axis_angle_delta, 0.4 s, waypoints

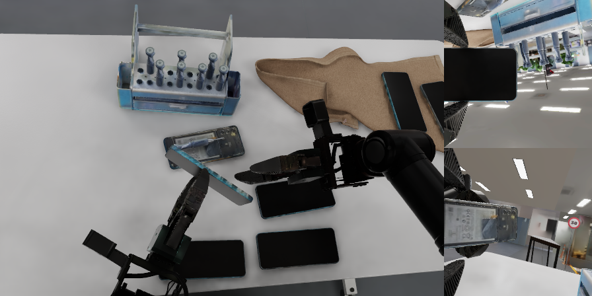R 414 54 145, -14 99 7, 18 9 -98, 94. L 419 111 150, 89 -45 11, -17 -10 98, 74. Camera 152 207 889, 38 -16 -91, -6 -99 15

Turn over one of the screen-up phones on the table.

right position: -2.0 1.8 -0.3; rotation: 0.01 1.00 0.04 1.0; gripper: 9.4
left position: 0.1 0.0 0.0; rotation: 0.23 -0.97 -0.04 0.2; gripper: 5.5
